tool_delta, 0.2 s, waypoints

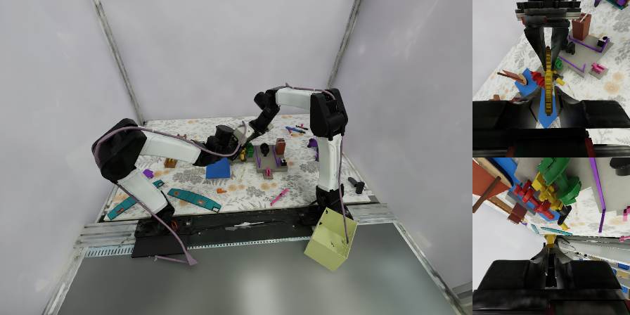R 41 558 699, -52 85 -10, 70 37 -61, 10. L 1 562 656, 49 38 79, 69 38 -61, 32. Camera 707, 0 69 73, 100 0 0

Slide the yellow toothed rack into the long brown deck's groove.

R502500500505509497490 L499500482500500500500
